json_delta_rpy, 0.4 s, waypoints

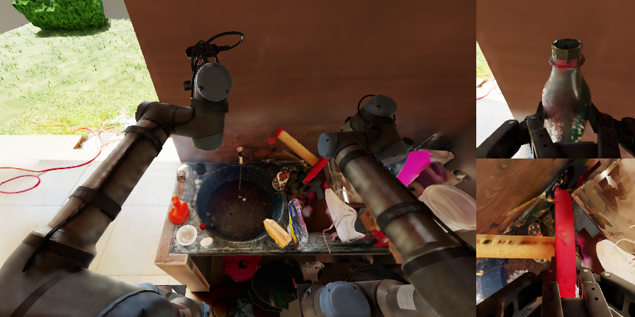R 505 -381 290, 23 10 -97, -62 -75 -23, 23. L 602 119 578, 86 23 -45, 26 -97 0, 56. Camera -42 -2 911, 66 1 -75, 0 -100 -1

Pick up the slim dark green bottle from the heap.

{"right": {"position": {"x": 23.6, "y": -6.5, "z": -137.7}, "rotation": {"roll": 0.0, "pitch": 0.2, "yaw": 0.0}, "grip": 0.00}, "left": {"position": {"x": -0.1, "y": 0.2, "z": -0.1}, "grip": 0.19}}
